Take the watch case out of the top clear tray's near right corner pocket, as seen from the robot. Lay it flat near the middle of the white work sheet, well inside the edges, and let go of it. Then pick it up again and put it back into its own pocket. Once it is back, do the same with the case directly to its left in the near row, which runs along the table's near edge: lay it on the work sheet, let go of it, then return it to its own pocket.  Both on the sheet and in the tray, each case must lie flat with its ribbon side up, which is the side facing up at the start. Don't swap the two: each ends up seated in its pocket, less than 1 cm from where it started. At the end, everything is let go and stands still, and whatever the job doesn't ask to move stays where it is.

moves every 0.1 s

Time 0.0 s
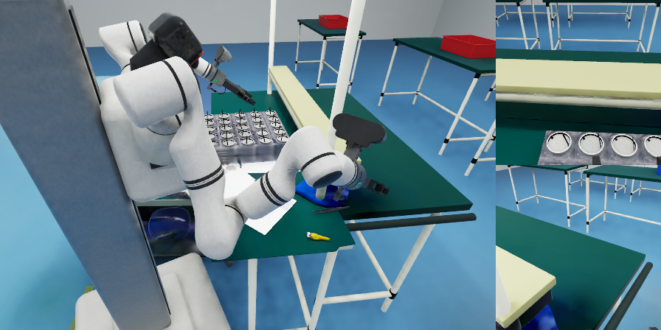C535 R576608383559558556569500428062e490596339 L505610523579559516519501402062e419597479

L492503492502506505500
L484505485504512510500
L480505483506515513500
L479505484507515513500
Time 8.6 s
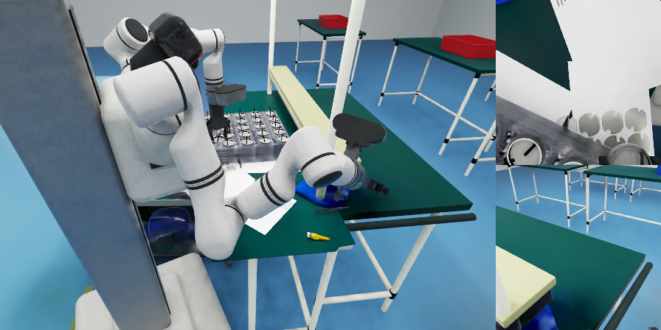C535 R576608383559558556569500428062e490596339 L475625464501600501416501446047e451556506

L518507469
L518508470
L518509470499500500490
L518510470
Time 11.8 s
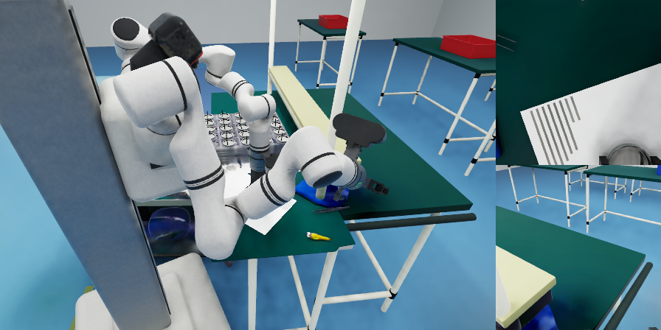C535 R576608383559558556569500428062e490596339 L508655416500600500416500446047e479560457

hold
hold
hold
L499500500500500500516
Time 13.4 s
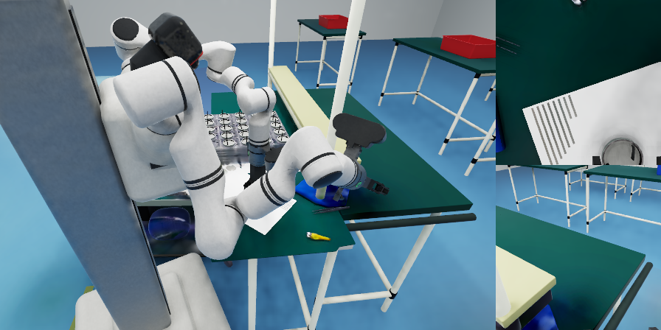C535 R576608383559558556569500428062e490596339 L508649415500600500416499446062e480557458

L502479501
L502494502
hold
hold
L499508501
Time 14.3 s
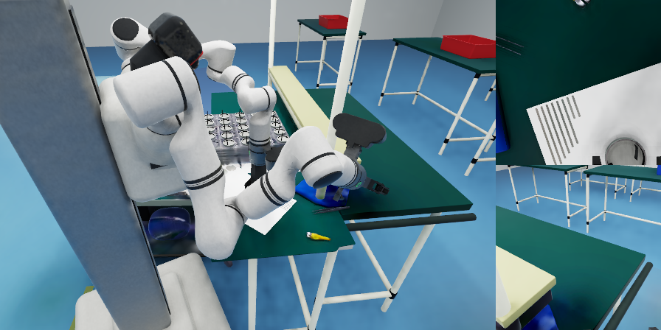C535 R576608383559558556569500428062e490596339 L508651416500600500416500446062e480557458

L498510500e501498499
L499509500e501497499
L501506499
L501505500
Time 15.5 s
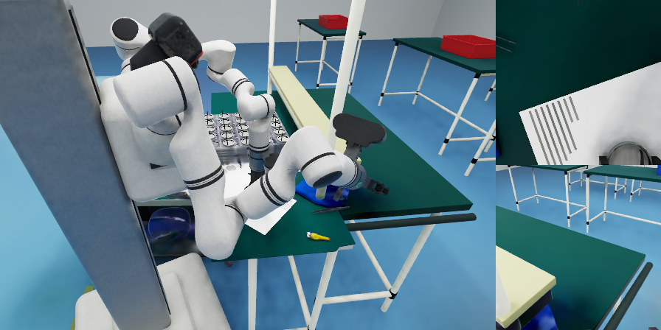C535 R576608383559558556569500428062e490596339 L508655416500600500415500447048e480556457

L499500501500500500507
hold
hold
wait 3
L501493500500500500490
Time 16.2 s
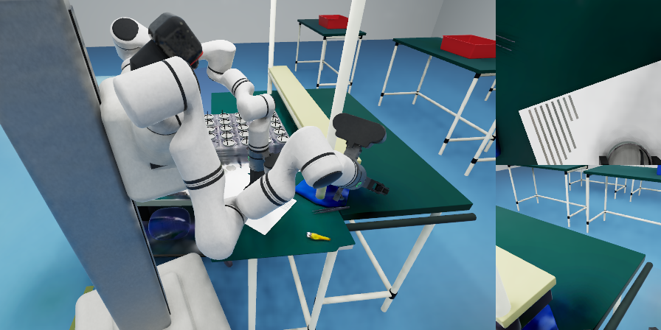C535 R576608383559558556569500428062e490596339 L508655416500600500415500447047e480556458

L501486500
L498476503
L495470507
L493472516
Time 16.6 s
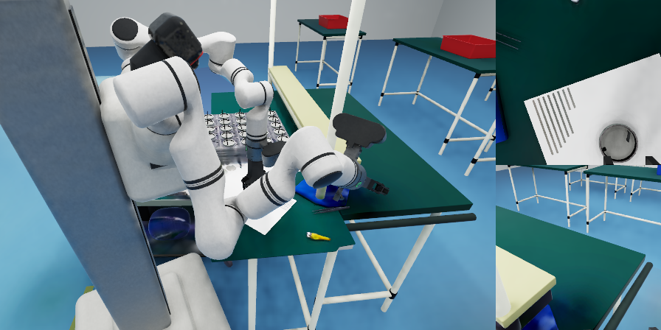C535 R576608383559558556569500428062e490596339 L506646418500600500415500447038e481551462

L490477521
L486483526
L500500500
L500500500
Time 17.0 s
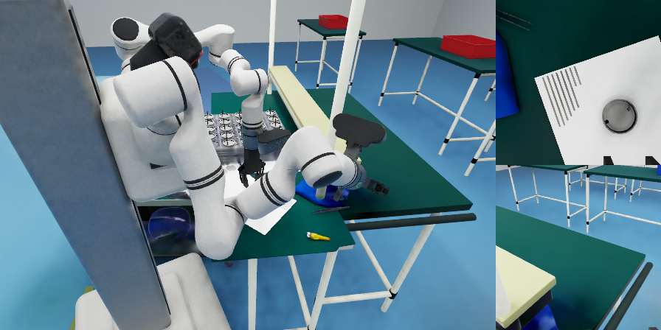C535 R576608383559558556569500428062e490596339 L503642423500600500416500446038e480548469

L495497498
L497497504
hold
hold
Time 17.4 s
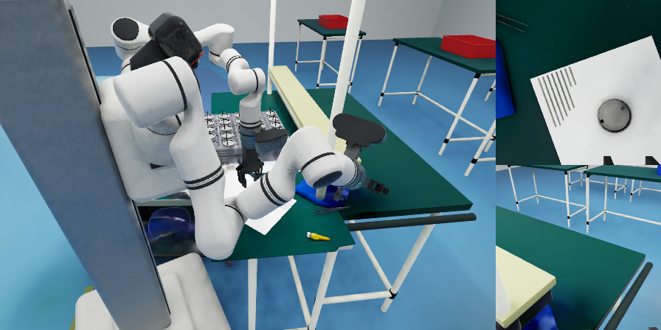C535 R576608383559558556569500428062e490596339 L502641423500600500415500447038e480548469

hold
L509502489500501500525
L517504478500501500525
L515512475499501500516
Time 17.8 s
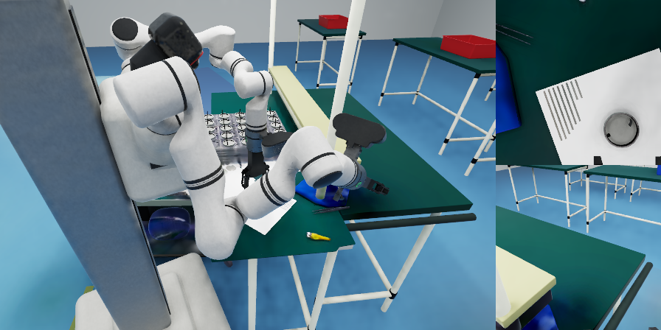C535 R576608383559558556569500428062e490596339 L507643419500600500415500447060e481549464

L508518481
L505516489
L502514493
L501513496
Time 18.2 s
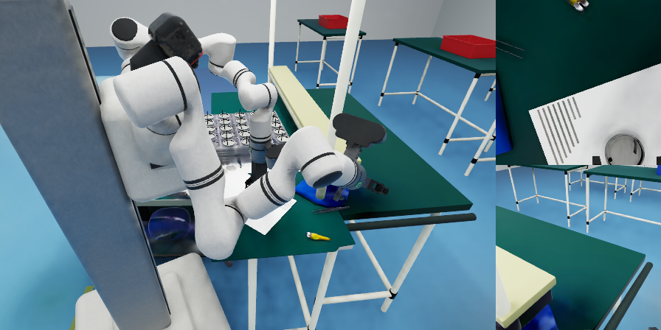C535 R576608383559558556569500428062e490596339 L509649416500600500415500447062e481552458

L500512498
L499510499
L499509499
L500508499e501498495
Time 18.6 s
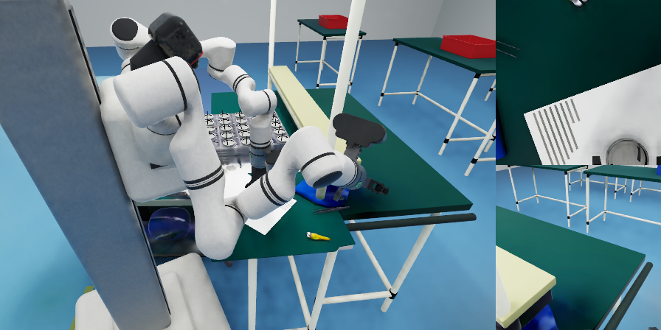C535 R576608383559558556569500428062e490596339 L508653416500600500415500447062e480554457

L500508499e501497495
L502503497
L502503498
L500504498
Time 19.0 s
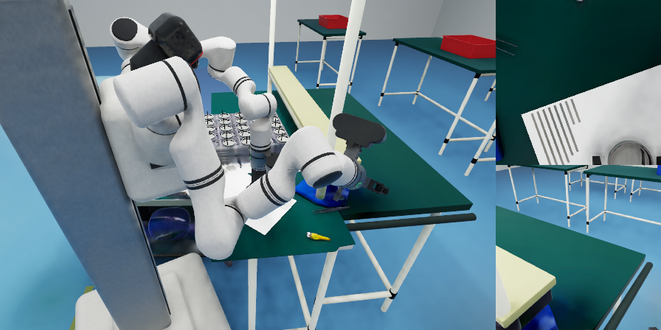C535 R576608383559558556569500428062e490596339 L509655415500600500415500447062e480554456

L500502498500500500482
L500501499500500500482
L500500499500500500488
hold
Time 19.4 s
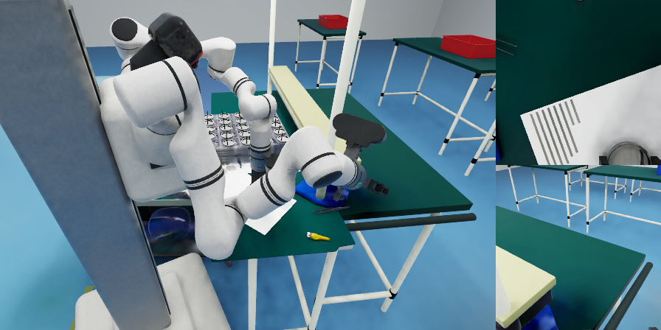C535 R576608383559558556569500428062e490596339 L509655415500600500415500447047e480554456

hold
hold
L500500499500500500507
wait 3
L500493499500500500490
L500486500
L499476505
L497470511
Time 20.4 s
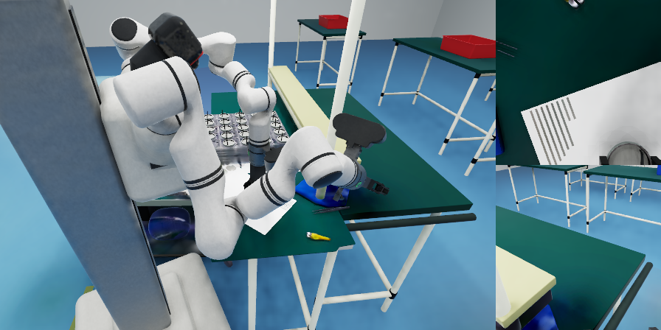C535 R576608383559558556569500428062e490596339 L507649415499600499415499447047e481551459

L493472518
L490477524
L486483529
L485487531
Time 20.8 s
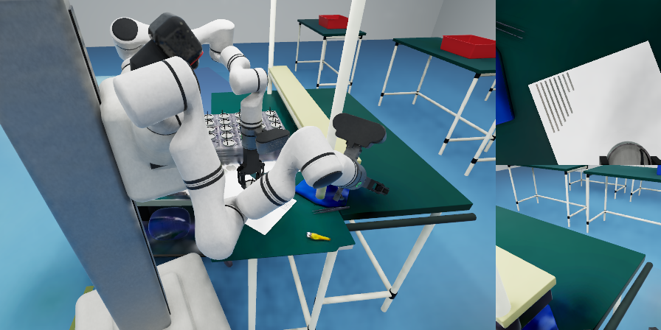C535 R576608383559558556569500428062e490596339 L501640423500600499415499448047e480544470

L484489532
L485489532
L485489531
L484489532
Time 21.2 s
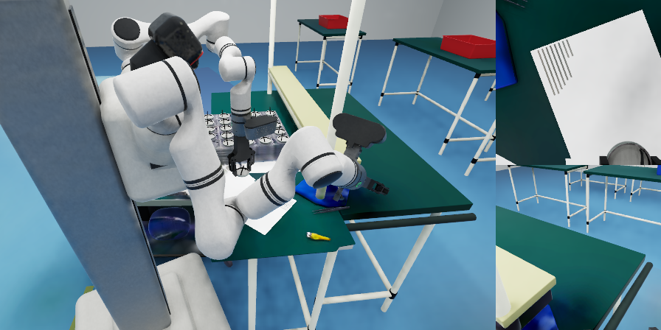C535 R576608383559558556569500428062e490596339 L494636434500600499415499448047e476541482

L484489531
L484488531
L483488530
L483489531e479497529
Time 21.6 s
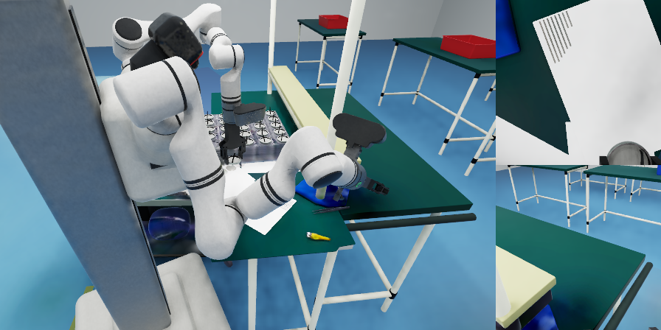C535 R576608383559558556569500428062e490596339 L487631445500600499415499448047e469537493

L483489530e477498528
L482490531
L481490531
L481490531
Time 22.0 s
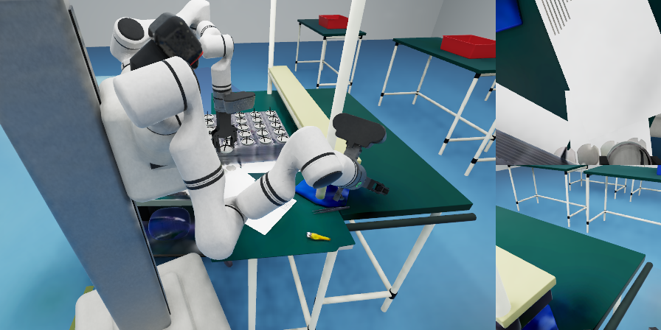C535 R576608383559558556569500428062e490596339 L480626456500600499415500448047e459534504

L481492531
L482493531
L481495531
L480497531
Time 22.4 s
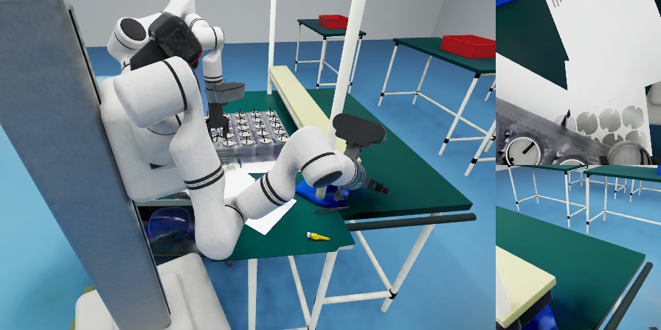C535 R576608383559558556569500428062e490596339 L472624467500600499414500448047e446531512

L479501531
L480504531e459500514
L483511526e467507511
L485517521
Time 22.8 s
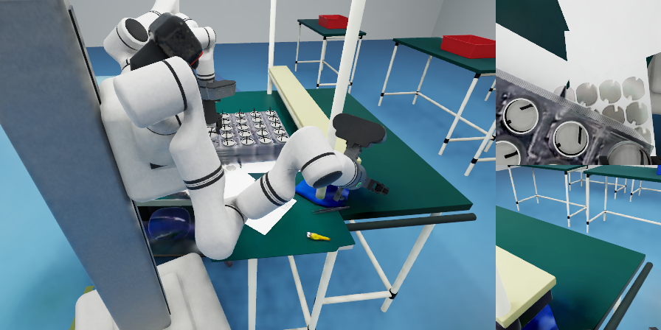C535 R576608383559558556569500428062e490596339 L465626478500600500415500448047e433531516

L490516513
L494514507
L497513504
L498513501
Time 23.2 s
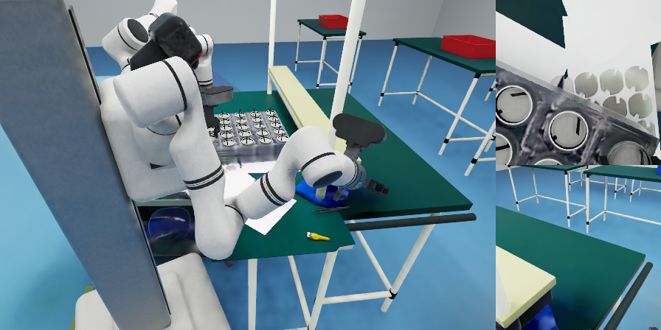C535 R576608383559558556569500428062e490596339 L464632480500600500415500447047e430534517

L499511501
L499509501
L499508501
L498508501
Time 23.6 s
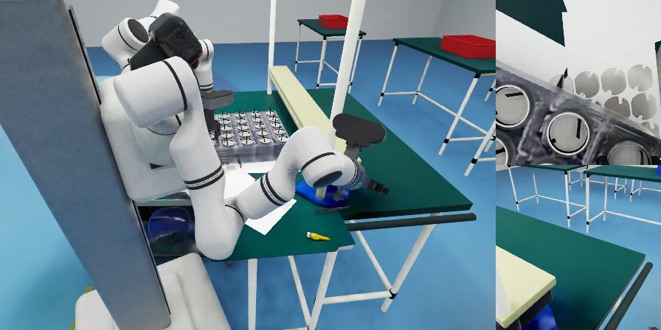C535 R576608383559558556569500428062e490596339 L464635480500600500415500447047e430537518

L498505501
L498505501
L499505501
L499504501
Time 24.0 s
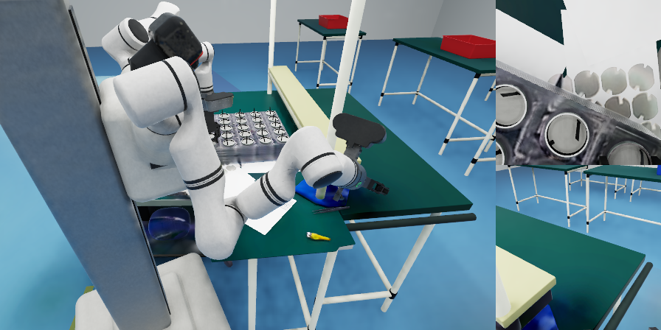C535 R576608383559558556569500428062e490596339 L463637480500600500415500447047e430538518

L499502501
L498501501
L498501501
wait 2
L499500500501500500516
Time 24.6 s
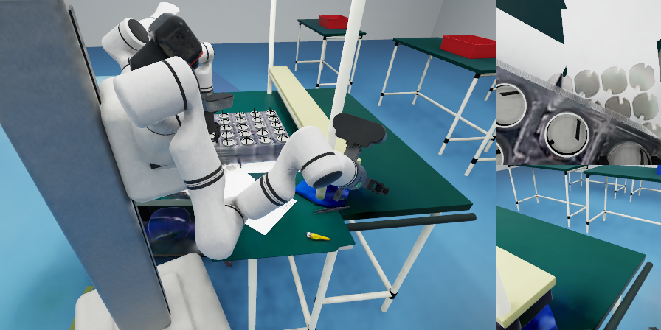C535 R576608383559558556569500428062e490596339 L463637481500600500415500447048e429538518

L499500500501500500516
L500500500500501500512
hold
hold
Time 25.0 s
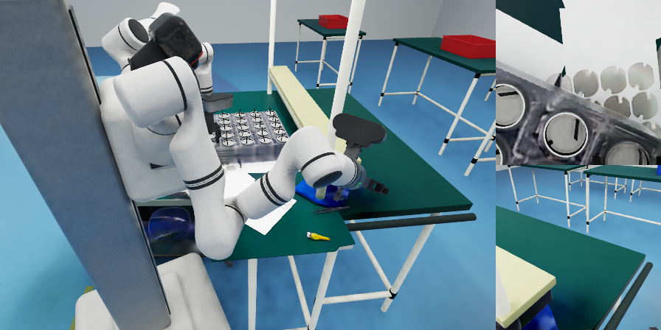C535 R576608383559558556569500428062e490596339 L463637481500600500415500447062e430538518

hold
hold
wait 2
L500494500
L500488500
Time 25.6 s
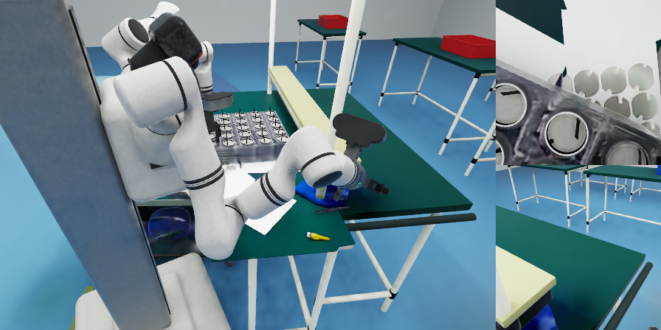C535 R576608383559558556569500428062e490596339 L463636480500600500415500447062e429537518

L499479506
L497473512
L496480521
L495490524
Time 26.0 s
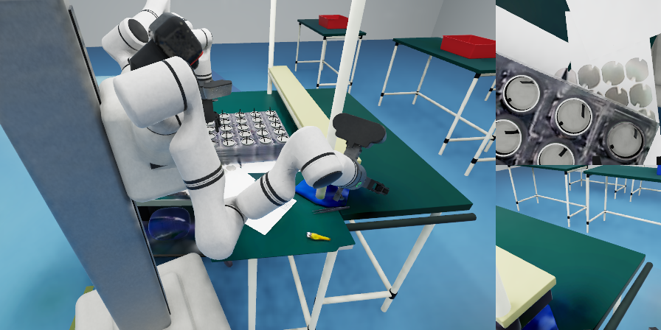C535 R576608383559558556569500428062e490596339 L463627486500600500414500448062e424529518

L494495522
L496497512
L497499510
L497500510
